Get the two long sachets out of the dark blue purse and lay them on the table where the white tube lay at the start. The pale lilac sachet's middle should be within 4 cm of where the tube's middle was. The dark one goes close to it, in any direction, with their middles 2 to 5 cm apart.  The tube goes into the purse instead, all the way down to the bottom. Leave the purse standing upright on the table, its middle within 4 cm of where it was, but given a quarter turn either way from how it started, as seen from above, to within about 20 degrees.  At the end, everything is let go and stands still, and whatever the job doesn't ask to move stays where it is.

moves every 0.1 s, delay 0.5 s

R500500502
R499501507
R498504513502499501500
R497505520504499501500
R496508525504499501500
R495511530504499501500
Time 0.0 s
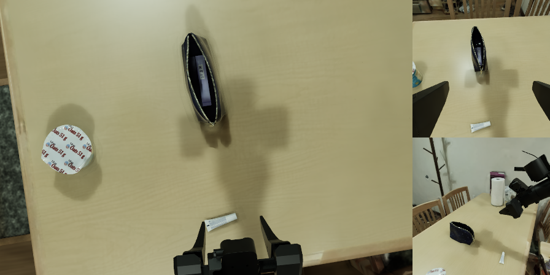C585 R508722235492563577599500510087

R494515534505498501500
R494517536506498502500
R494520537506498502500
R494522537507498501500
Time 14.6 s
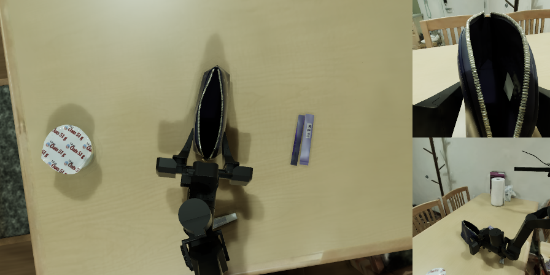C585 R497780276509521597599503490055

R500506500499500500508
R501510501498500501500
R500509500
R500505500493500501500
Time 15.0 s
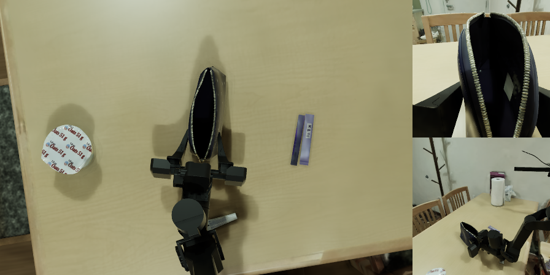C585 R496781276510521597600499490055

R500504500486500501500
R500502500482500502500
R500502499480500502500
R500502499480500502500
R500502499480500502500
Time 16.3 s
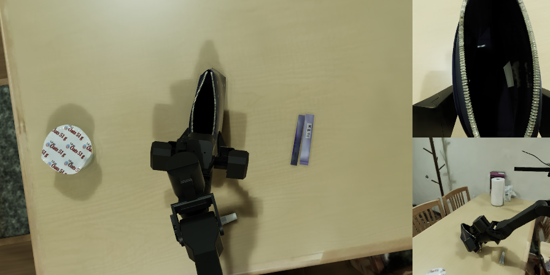C585 R496784276508568573599500489056

R496502501493514504500
R496501502495516504500
R497502502497516504508
R496502502498515504500
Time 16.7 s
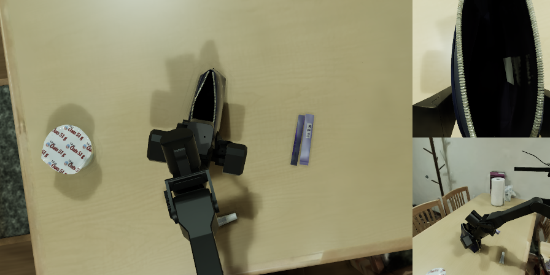C585 R495784276509581558598502482056

R497502502499513503500
R497502501499511502500
R496503501498511502500
R496502501499512503500
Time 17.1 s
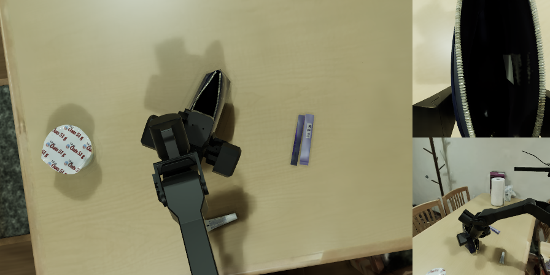C585 R493783277514586549593506463057

R497502500499508502500
R497503501499508502500
R496503501499510502500
R496503501499512503500
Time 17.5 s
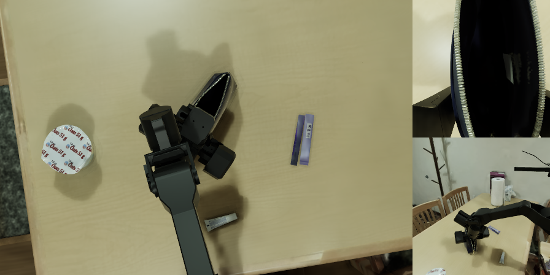C585 R492783279520587545584508447057

R497503500499508502500
R497503500498508502500
R496504500498510502500
R495503501499512503500
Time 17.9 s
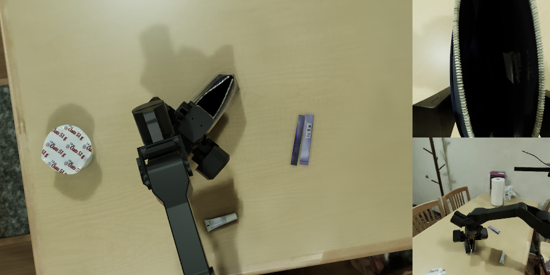C585 R491783279524588542576510436057

R497503501499509502500
R498503500499504501500
R499503499
R499504499
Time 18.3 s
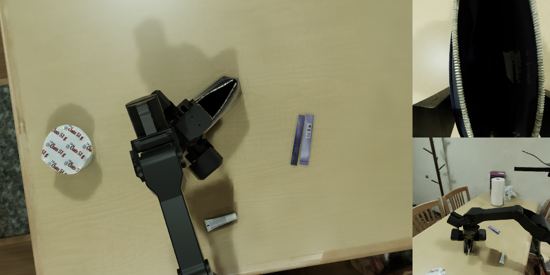C585 R490783280527588538566512426057

R499504499
R499503499
R499503499
R499503499
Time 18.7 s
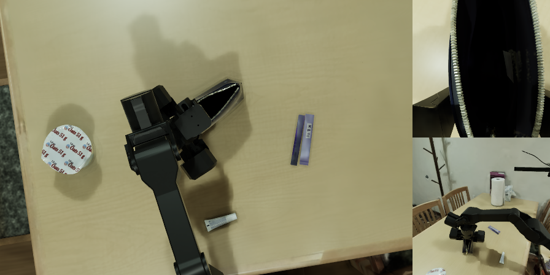C585 R489783281528589536559513420057

R499503499
R498503499499500500518
R498502498499500500518
R499499497499500500509
R499493497
R497483494
R494475490502500500500
R492467486
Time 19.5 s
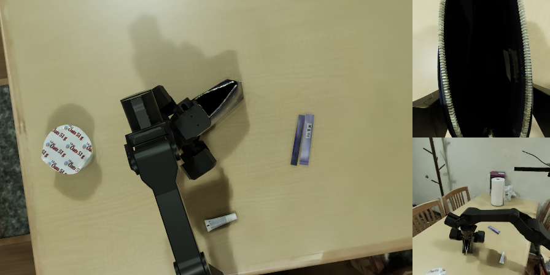C585 R488784280528589535559513420071

R492465484502499500500
R499466476500494498500
R505469470498490496500
R505482480494480491500
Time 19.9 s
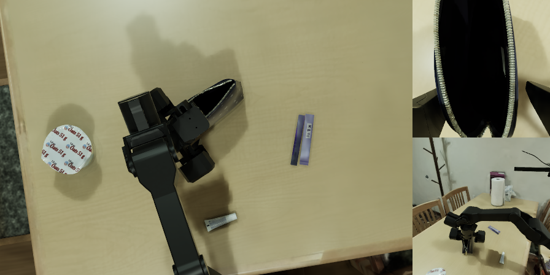C585 R487780278527590535559513420073

R502494494492473488500
R500500499489464484500
R500500499488460482500
R500499500487457481500
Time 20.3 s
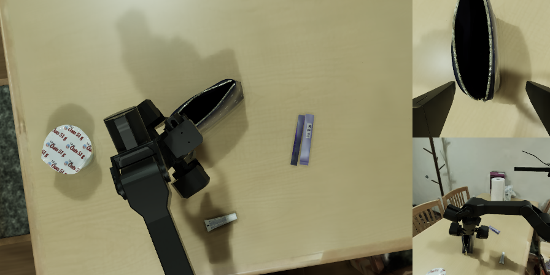C585 R485767271527589537562514423073

R500499500487457481500
R500499500487457480500
R500499500487457480500
R500500500487457481500
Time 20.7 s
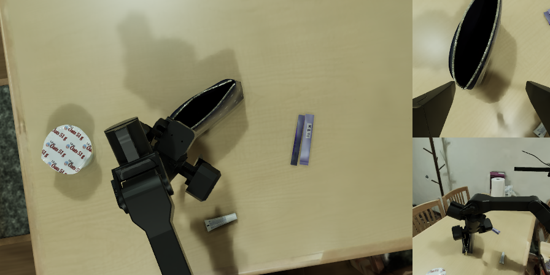C585 R486764267527589537588493454073

R500499500487457481500
R500499499486457481500
R501499500487457481500
R501499500488461482500
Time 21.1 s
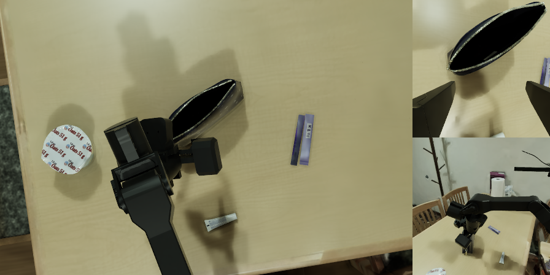C585 R487764268527589537595468507073

R500500500489464483500
R500499500494480491500
R500500499498493497500
hold
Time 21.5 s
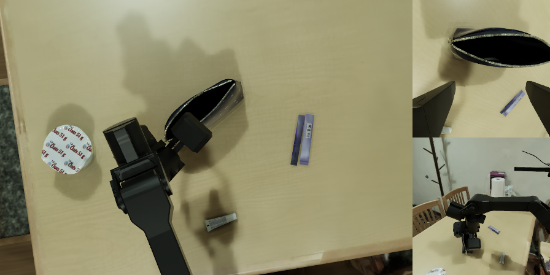C585 R487763268528589537555454570073

hold
R502501499499499500500
R509507495495496500500
R517517489490492499500
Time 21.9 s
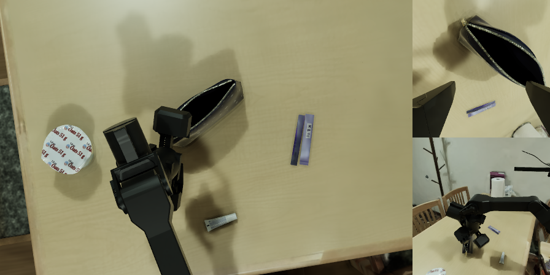C585 R487763268528588537514458590073

R525525483487489500500
R529531476485486501500
R531534469483485503500
R531535463483483504500
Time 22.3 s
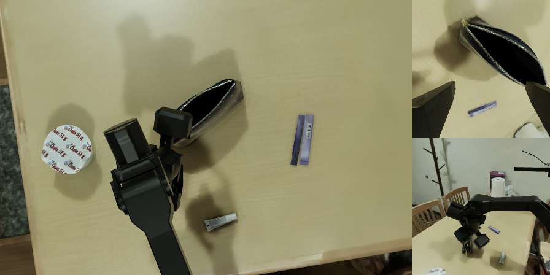C585 R487764267528589536514459590073

R529534459484483506500
R525532458486483508500
R520528459488485509500
R515522463491488508500
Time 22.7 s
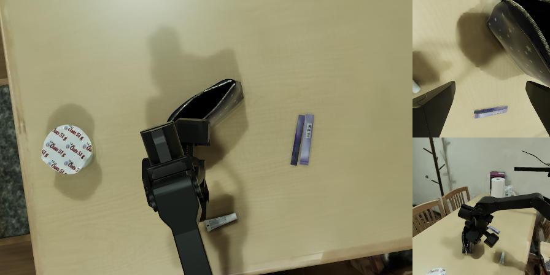C585 R498774260522595523500477597073

R510516470493491506500
R505509481496494504500
R502504493499497502500
hold
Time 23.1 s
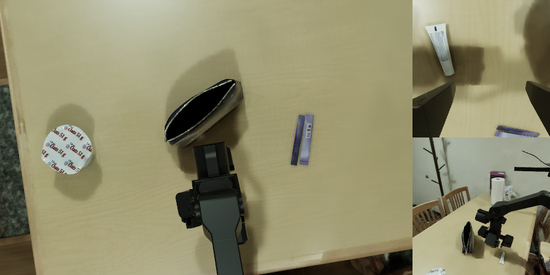C585 R509787244510599506479496598073

hold
hold
hold
R499503499500500500479
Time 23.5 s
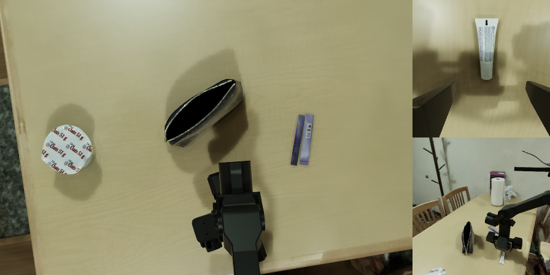C585 R513793234502600498468502595073

R498506498500500500479
R498509497500500500473
R499509498500500500492
R500506498500500500491
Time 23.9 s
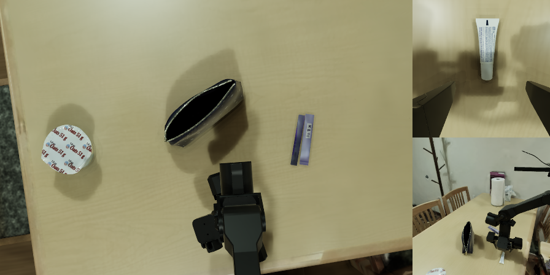C585 R513793234501600498468502595073

R500506499
R500507500500500500490
R500507500500500500495
R500506499
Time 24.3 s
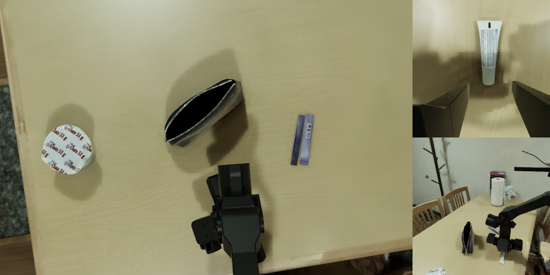C585 R512795233501600499467502594035

R500504499499500500483
R500502500499500500479
R500500501500500500493
hold
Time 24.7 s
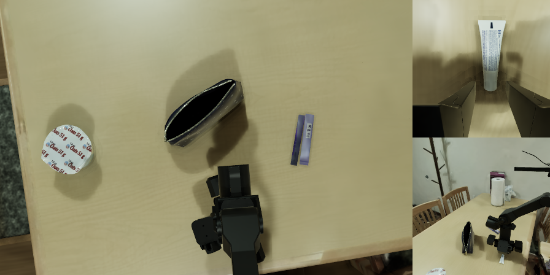C585 R512798233501600499467502594028

hold
hold
R500500500500514500504
R500500500500528500500
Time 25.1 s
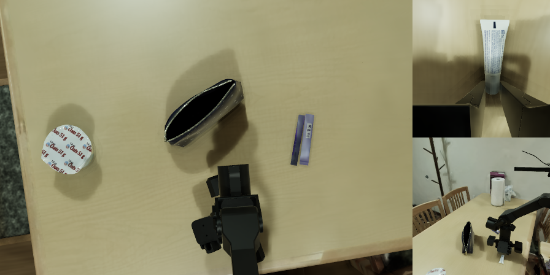C585 R512799232501600498467502594012

R500500500500541500500
R500500500500547500500
R500500500500550500500
R500500500500549500500
R500500500500549500500
R500500500500550500500
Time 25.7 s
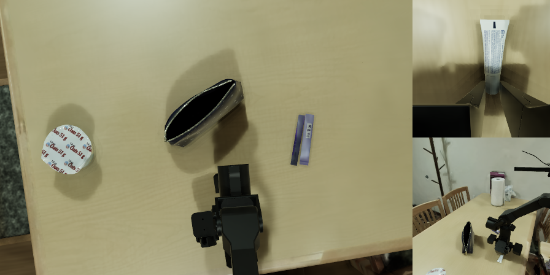C585 R512799232501600498492502600012

R500500500500545500500
R500500500500541500500
R500500501500523500514
R499500500500508500513
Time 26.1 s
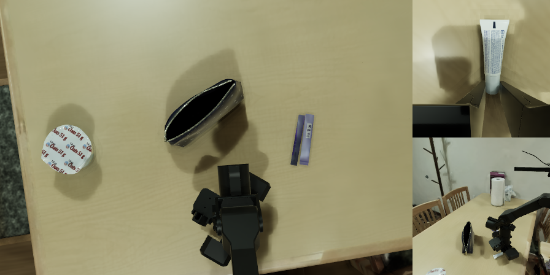C585 R512799232501600498556502582012

R500500500500500500509
hold
hold
hold
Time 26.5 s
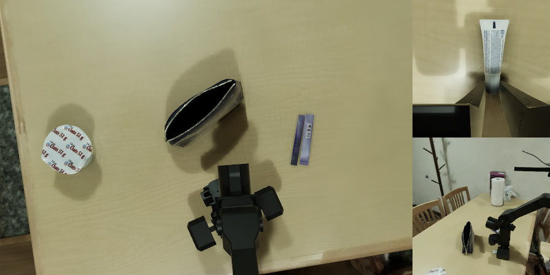C585 R512799232500600498593501537013

hold
hold
R500496501508500503500
R500493501515500505500
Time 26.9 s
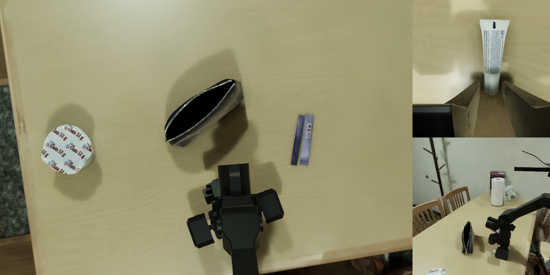C585 R512799232500600498594501534024

R500495501518500506500
R500498501518499507500
R499500500518500507500
R500499500518500507500
R500499501519500507500
R500499501519500507500
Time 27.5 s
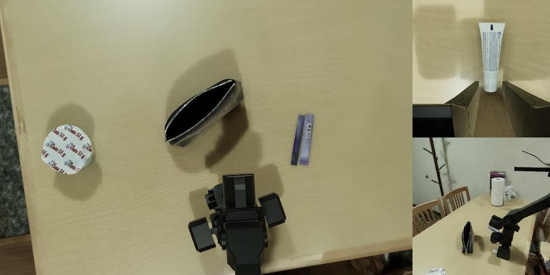C585 R512797232496599511594501533024

R500500500518500506500
R500499500518500506500
R500499501518500507500
R500499501518500507500
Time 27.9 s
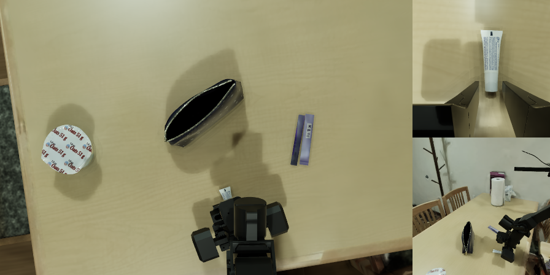C585 R512797232486593535594501534024

R499499500518500506500
R500499500519500506500
R500501500515500505500
R500502500510500504500
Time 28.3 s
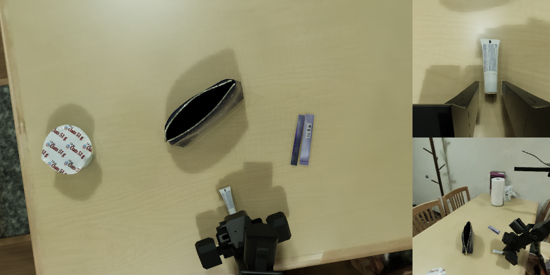C585 R512797233478579557594501534024

R499502500505500503500
R499503500
R500504500
R500504499
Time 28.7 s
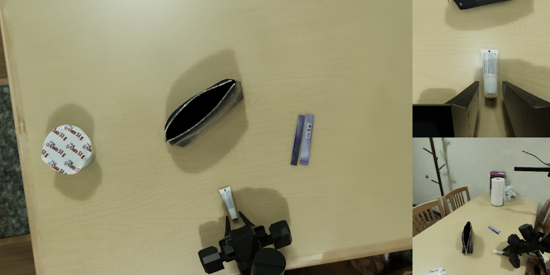C585 R512797233472560575594500534024

R500503499
R500501500500500500484
R500501500500500500484
R500500500500500500494
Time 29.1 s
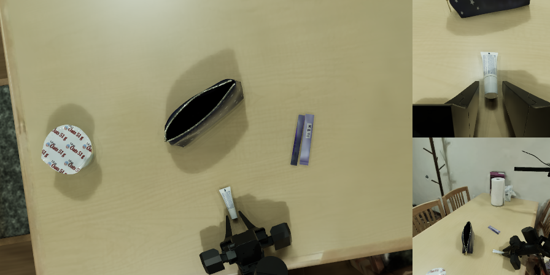C585 R511798233470554579594501534024

hold
hold
hold
R500500500500500500504
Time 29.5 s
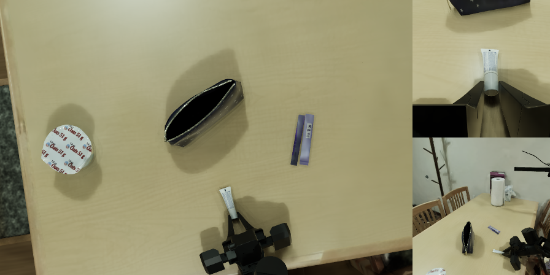C585 R511799233470554579594501534014

hold
hold
hold
R499489502499501500500
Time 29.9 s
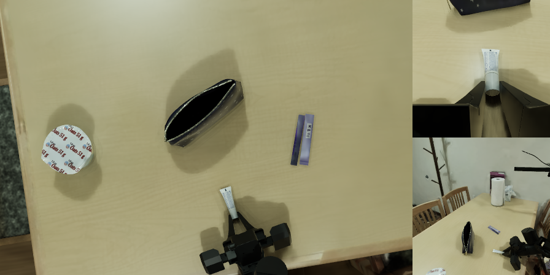C585 R511799233470554579594501534012

R498477505498501500500
R494465515493505501500
R490458524489508501500
R487455528486510502500
R488454529486510502500
R487453529486509501500
R487453529486510501500
R488454529486510502500
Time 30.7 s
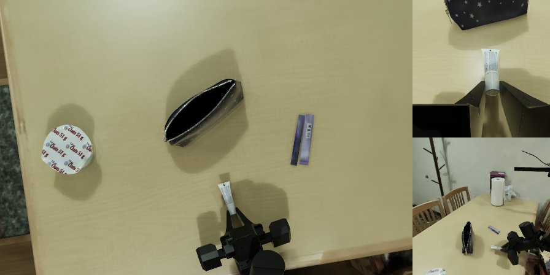C585 R509789237473558577595504530012

R488454528486510502500
R487454528486510502500
R487454528486510501500
R492473517490518509500
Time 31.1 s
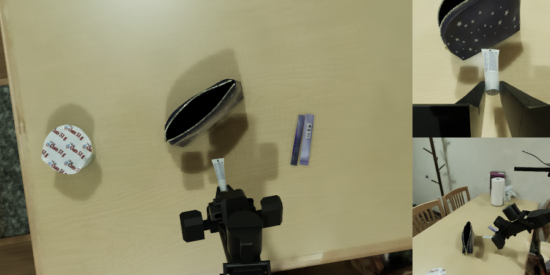C585 R505773248481570568598510518012

R498492505494527516500
R501502500495537523500
R500500500495543526500
R500500500495546528500
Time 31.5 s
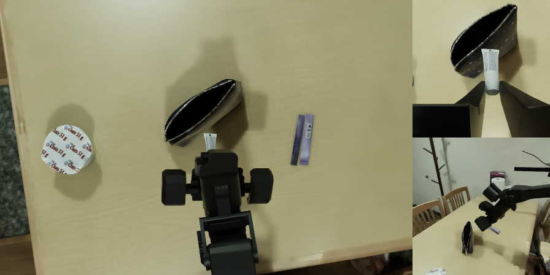C585 R499752261488584554599514500012

R500500500495545528500
R500500500495545528500
R500500499494545528500
R501500499494545528500
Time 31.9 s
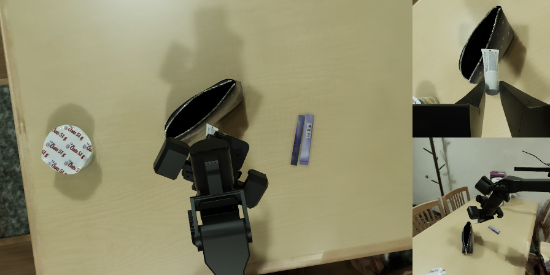C585 R497748264489586550585534459012

R500500500494545528500
R500500500495542525500
R500499500495538523500
R500499500497521513500
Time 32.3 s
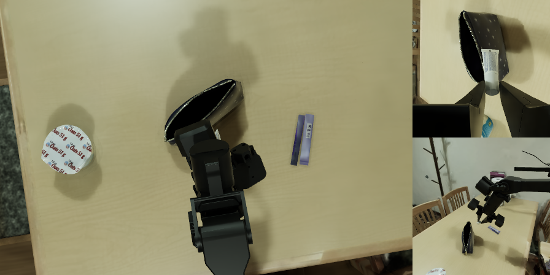C585 R497748264489585551526552418012

R501500500499507504500
hold
hold
hold
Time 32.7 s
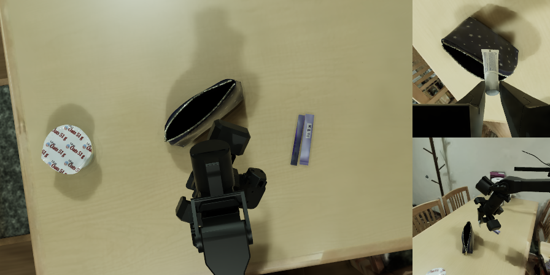C585 R497748264490585551456542421012

R498499504500503502500
R494500514499508506500
R489500526498514510500
R486503533497518512500
